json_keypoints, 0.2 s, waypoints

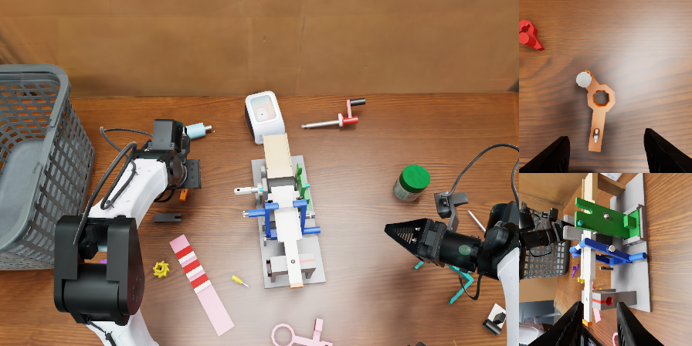R 250 -219 200, 47 75 -46, 3 -53 -85, 26. L 444 227 74, 37 1 -93, 5 -100 1, 54. Camera 20 36 866, 48 0 -88, -2 -100 -1
{"right": {"points": [193.1, -309.7, 255.4, 249.1, -207.1, 219.8, 250.4, -231.7, 180.8]}, "left": {"points": [398.8, 224.9, 184.9, 445.5, 189.6, 73.9, 442.0, 263.4, 73.5]}}

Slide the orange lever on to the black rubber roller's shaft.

{"right": {"points": [193.2, -309.7, 255.3, 249.1, -206.9, 219.9, 250.4, -231.8, 180.4]}, "left": {"points": [403.6, 226.1, 176.4, 451.0, 190.3, 65.7, 447.2, 264.9, 65.2]}}
